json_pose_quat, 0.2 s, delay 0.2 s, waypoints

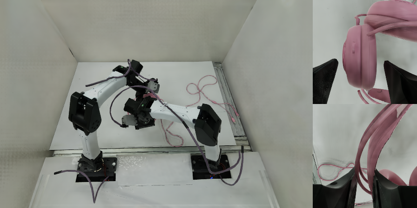R 203 23 103, 14 12 -98, 97 21 16, 20. L 339 24 153, -9 -67 -73, -97 22 -9, 79. Camera -121 -4 857, 51 -2 -86, -2 -100 0
{"right": {"position": [0.203, 0.023, 0.103], "rotation": [0.015, 0.624, 0.776, 0.091], "gripper": 0.020}, "left": {"position": [0.339, 0.024, 0.153], "rotation": [0.258, 0.568, -0.738, 0.257], "gripper": 0.079}}

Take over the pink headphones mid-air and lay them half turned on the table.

{"right": {"position": [0.203, 0.023, 0.102], "rotation": [0.013, 0.624, 0.777, 0.086], "gripper": 0.000}, "left": {"position": [0.342, 0.023, 0.150], "rotation": [0.260, 0.566, -0.739, 0.257], "gripper": 0.078}}
